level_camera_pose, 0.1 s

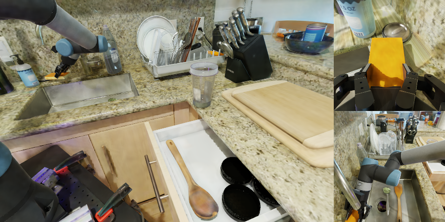R -656 310 949, -71 70 4, 6 1 100, 52. Camera 509, -3 54 84, 100 6 0
R336578487429570504506501600052

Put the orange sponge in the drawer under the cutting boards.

R337576487429570505506500600012
